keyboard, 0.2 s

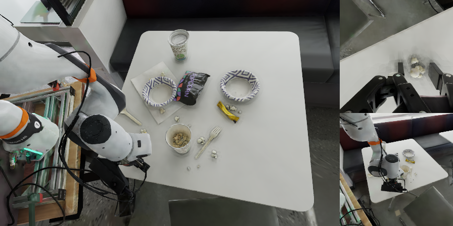R -239 721 174, -1 100 0, -79 -1 61, 41. Camera 733, -15 88 46, 99 17 0

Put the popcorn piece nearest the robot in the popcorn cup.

> d1 s1 x20
